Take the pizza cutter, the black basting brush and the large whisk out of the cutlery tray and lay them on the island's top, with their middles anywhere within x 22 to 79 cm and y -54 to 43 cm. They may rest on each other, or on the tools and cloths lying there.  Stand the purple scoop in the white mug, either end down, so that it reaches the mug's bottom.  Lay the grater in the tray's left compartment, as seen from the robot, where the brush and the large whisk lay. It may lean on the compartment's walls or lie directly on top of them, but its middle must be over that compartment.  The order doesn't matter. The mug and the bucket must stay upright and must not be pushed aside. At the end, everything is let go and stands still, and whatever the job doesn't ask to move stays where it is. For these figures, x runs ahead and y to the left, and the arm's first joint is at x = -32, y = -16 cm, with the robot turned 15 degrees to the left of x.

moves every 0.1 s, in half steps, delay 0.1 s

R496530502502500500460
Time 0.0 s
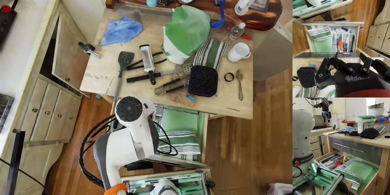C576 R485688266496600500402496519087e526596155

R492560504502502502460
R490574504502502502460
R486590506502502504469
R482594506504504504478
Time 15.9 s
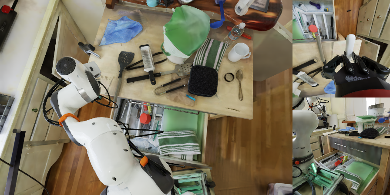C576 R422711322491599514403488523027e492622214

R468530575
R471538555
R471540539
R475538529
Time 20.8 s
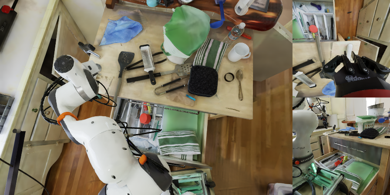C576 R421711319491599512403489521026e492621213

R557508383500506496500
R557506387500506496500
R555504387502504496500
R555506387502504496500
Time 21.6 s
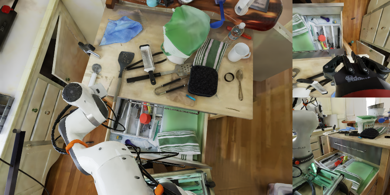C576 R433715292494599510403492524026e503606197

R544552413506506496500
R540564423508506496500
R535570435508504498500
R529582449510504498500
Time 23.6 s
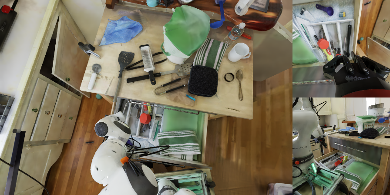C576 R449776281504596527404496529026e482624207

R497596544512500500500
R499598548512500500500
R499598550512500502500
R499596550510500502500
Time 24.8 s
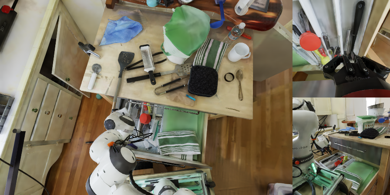C576 R454806298507592539404496527026e467657216

R494532510504504506500
R496530508504504506500
R496530506502502506500
R496528504502502504500
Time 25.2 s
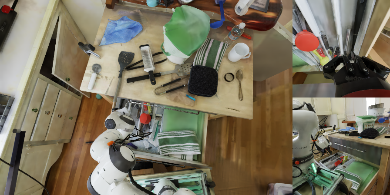C576 R454809300507591540404496527026e466661216

R494524502502502506500
R494518500502504506500
R494516498502504506500
R494512496500504506500
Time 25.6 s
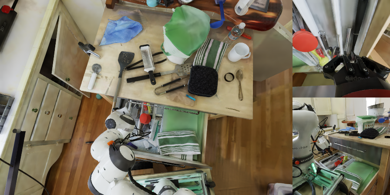C576 R454811301507591541404496527026e466663217

R494512496500504506500
R496512494500504506500
R496512494
R498510494
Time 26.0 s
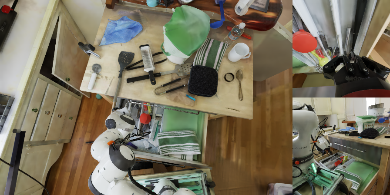C576 R454811301506591541404494528026e466664217

R496506496
R496502498
R496500498
hold
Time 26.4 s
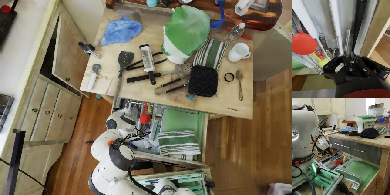C576 R453813301506591541404493528026e466665217

hold
hold
hold
hold
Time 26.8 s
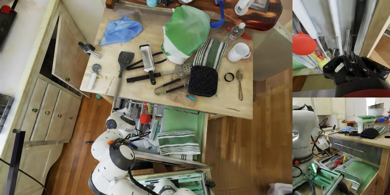C576 R453813301505591541404493529026e466665217

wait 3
R506520516502502498500
R511544534506504498500
R513558544506506496500
R515580550506504496500
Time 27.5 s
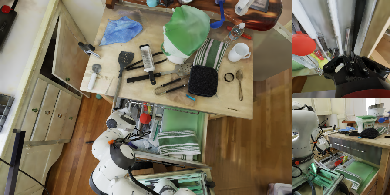C576 R453814302505591541405492530026e466667218

R515594554504502496500
R511590550504502496500
R507578542
R501566536
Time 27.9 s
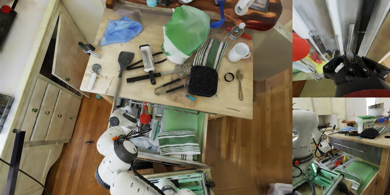C576 R456825308507590543405492531026e468678221

R497544524
R496528516
R496516510
R498510506
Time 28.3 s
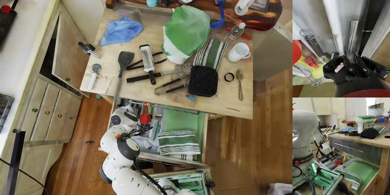C576 R456830311506590543405492531026e470685223

R500510504
R500508502
R500506500500500498474
R502504500500500498474
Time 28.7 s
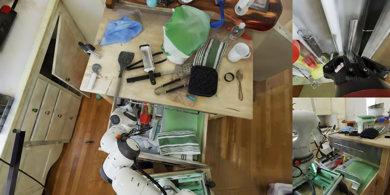C576 R456831312507590543405493532024e470686223

R502502500500500498478
R502500500500500498487
R502500500500500500487
R502498500500500500487
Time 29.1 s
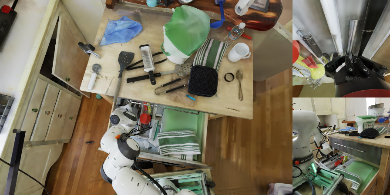C576 R456832312508590543405493532013e470686222

R502500500
R502500500
R502500500
R502498500
R500480490
R498460480
R495432466
R493406454
R493398450
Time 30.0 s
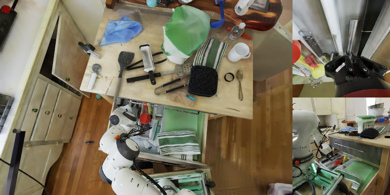C576 R455829311508590543405493532013e469684221

R497400450
R503424458
R509446468
R510464478
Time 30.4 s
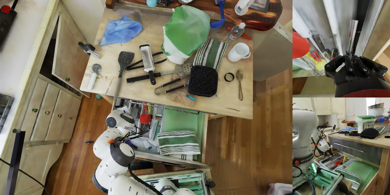C576 R453820307509590543405494531013e466675218

R510474484
R506478488
R502478488
R502480490
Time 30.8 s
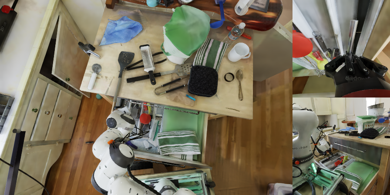C576 R454818305508590543405494532013e465672217

R500484492
R500490494
R500496498
hold
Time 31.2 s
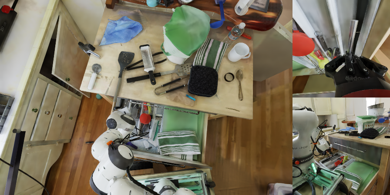C576 R454815304508590543406493532013e465670216

R500504502
R500506504
R500506504
R500504504
R500504504
R500504504
R500506504
R500506504
R498506504
R498504504
R498504504
R498504504
R498502504
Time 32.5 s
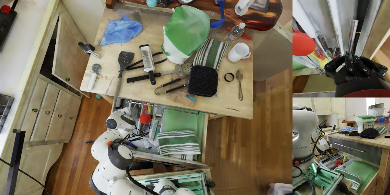C576 R455815304508590543405493532013e465669216

R498502504
hold
hold
hold
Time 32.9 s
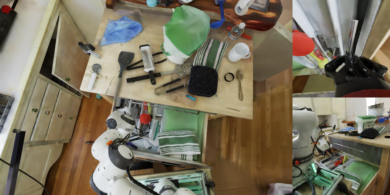C576 R455816304508590543405493532013e465670216

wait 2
R489492470496496500490
R477484443492494500490
R472478423490492500490
R468466403486492500490
R468456393486490500490
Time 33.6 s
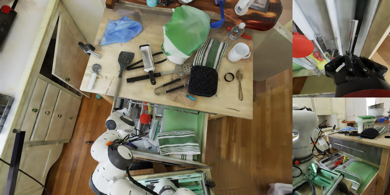C576 R451816300506591542405493529013e464669215

R468450387484490500490
R473448385484490498490
R475448383482490498490
R477442385482490498490
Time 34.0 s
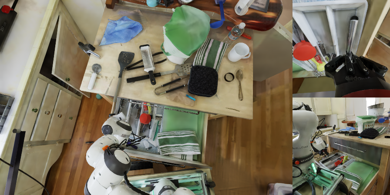C576 R445813288503593537403493524013e463661212

R478438387482490498490
R474420393482490496490
R472404397482490496490
R466374411484492494490
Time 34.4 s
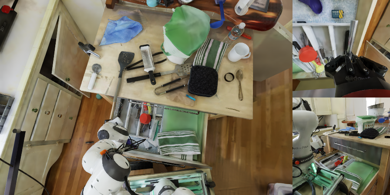C576 R438806276499595532402493519013e464652208

R464348423486492494490
R467330437488492494490
R485368448490494494490
R491368450490494494490
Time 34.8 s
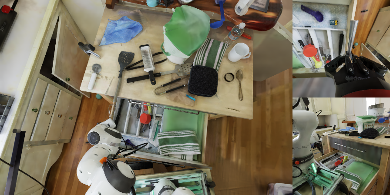C576 R429788271498596528401493515013e469636204

R497366454490494494490
R495352456492494494490
R499334460494496494490
R507324462496496494490
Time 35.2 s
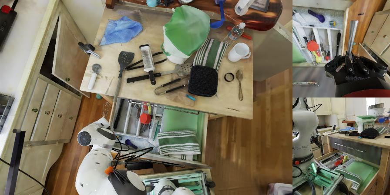C576 R424770269497596527401494512013e478622199

R517320462498498494490
R523324460500498494490
R525326463500500494490
R527330463500500494490
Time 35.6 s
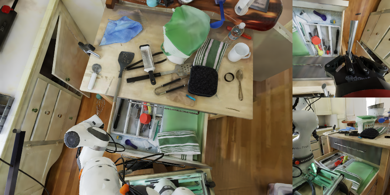C576 R422744270497596528401494511013e491610192

R531334475502500494490
R532338487502500494490
R536364513504500494490
R535388535504500494490
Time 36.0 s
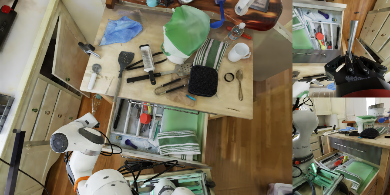C576 R423719271497595531401494511013e504601185

R539428555504500494490
R540458569504500492490
R538478573504500492490
R534496577502500492490
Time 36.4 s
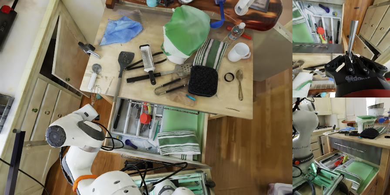C576 R428706281497594535401493511013e510600184

R530506581502500494490
R524514583
R520518584502500496490
R514520586
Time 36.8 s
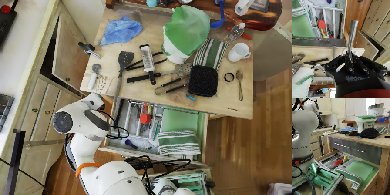C576 R434705294499593538401495511013e508601188

R512520586502500500490
R510518586
R512518588502500502490
R510516588
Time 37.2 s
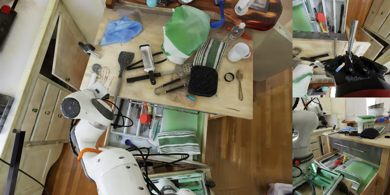C576 R438706308500592540401495511013e504604193

R510516588502500502490
R510516590
R508518588502498502490
R506528588502498502490
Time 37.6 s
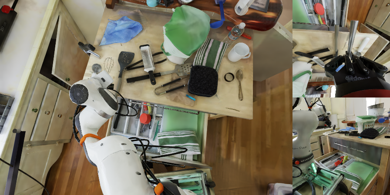C576 R443707322500591542401494512013e501608200

R502540584
R500548580502500502490
R493558560
R487562540
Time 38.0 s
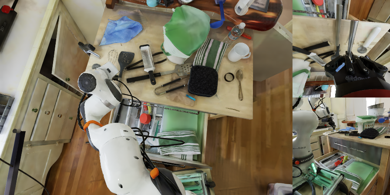C576 R447711335500590545401494511013e498613207

R482560522
R478548512
R478540504
R480532500
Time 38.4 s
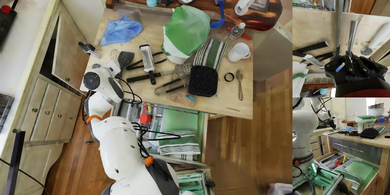C576 R448719340501589545401495512013e495618212

R482528496
R482526494
R482524494
R482524494
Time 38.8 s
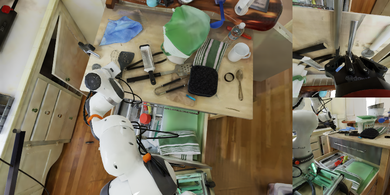C576 R448723340501589545401495511013e494620214

R482524494
R484518494
R484514492
R482508492
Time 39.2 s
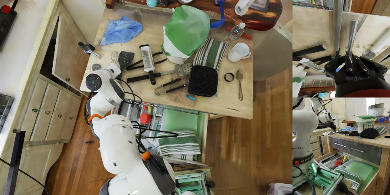C576 R448725340500589545401495511013e493621214

R482506492
R482506492
R484506492
R486506492
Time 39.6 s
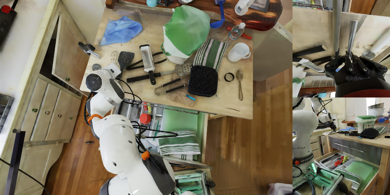C576 R447725340500589545401494511013e493621214

R492504496
R496502498
hold
hold
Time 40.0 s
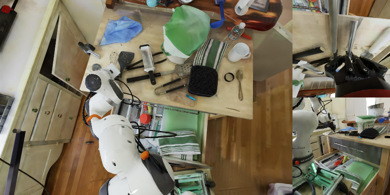C576 R445726339499590544401493511013e493622215

hold
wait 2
R502500498500500500515
R502500498500500500515
R502500498500500500514
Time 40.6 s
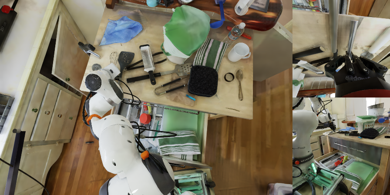C576 R445726340499590544401493511018e493622215

R502500498500500500506
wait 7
R500472492
R498444486
R495416464498500500514
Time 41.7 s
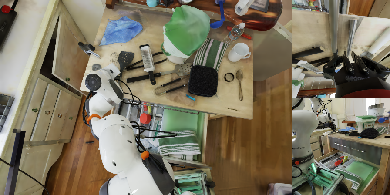C576 R445725340498590545401493511028e493621214

R495396442496500500514
R494412412492500500510
R496438390490502502500
R503466384490502502500
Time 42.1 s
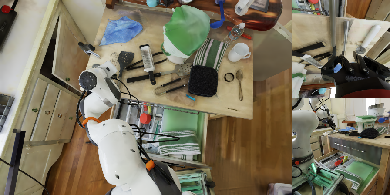C576 R443713335496590544401491511042e496615209

R507490378488504502500
R507502378488506502500
R507508380490506502500
R507506380490506502500
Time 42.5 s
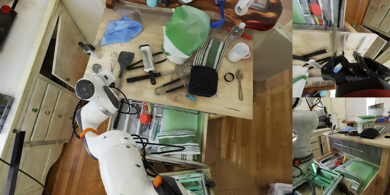C576 R441711321494592539401489511041e501609201

R507506380490506502500
R507502382490506504500
R507504382490508504500
R507506382490508504500
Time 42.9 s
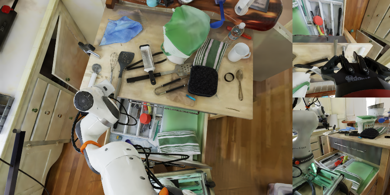C576 R440712306493594534402488513041e505604195

R507508386492506504500
R508522390490506506500
R508532394490506506500
R508540402492508508500
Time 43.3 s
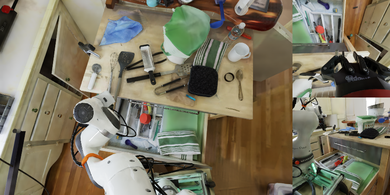C576 R439715292491596528402487514041e509601190

R506556416492508512500
R504570426492508514500
R505576438492508514500
R507586456492506512500
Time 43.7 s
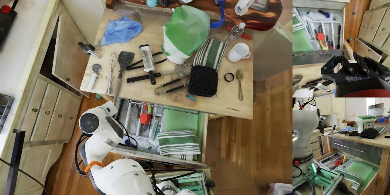C576 R440723280488596524403483518041e510600188

R509594472492504510500
R508596486494502510500
R510602498496502510500
R510604502496502510500
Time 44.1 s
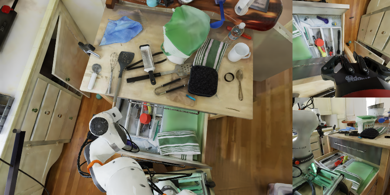C576 R441736275483597519404479520041e507602191

R510604504496502508500
R510604506496502508500
R508604508498502508500
R506600510498504508500
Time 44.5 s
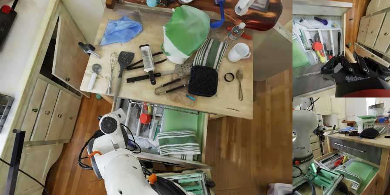C576 R443750274479596516405475521041e502607200

R504602514498504508500
R502604518498504510500
R500602520498502510500
R500606522500502510500
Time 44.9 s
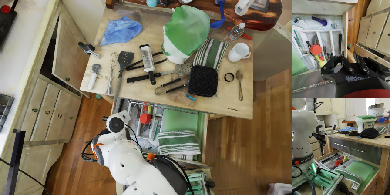C576 R444764274475596515406472522041e502615212

R499608524502504510500
R497606524502504508500
R495608524502502508500
R495608526504502508500
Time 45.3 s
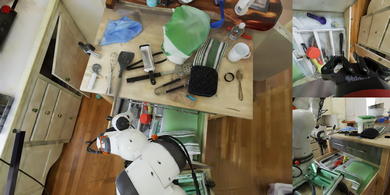C576 R446778276472595515408469523041e504626225

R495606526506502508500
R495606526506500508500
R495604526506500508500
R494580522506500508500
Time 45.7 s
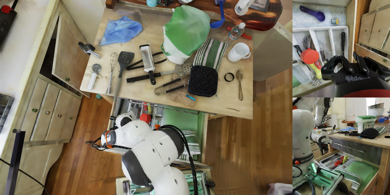C576 R447792278470594516409467524041e506639235

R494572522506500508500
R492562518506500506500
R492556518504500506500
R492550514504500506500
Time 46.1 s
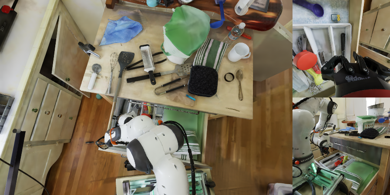C576 R448801281468593517410464524041e508650241

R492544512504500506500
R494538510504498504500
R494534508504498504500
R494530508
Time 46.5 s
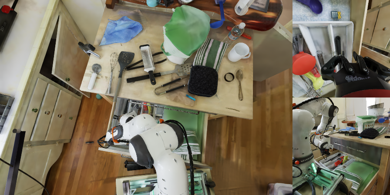C576 R448807282466592518410463524041e510656243

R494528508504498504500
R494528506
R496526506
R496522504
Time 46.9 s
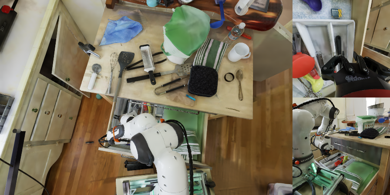C576 R448810283466592518411462524041e511659244

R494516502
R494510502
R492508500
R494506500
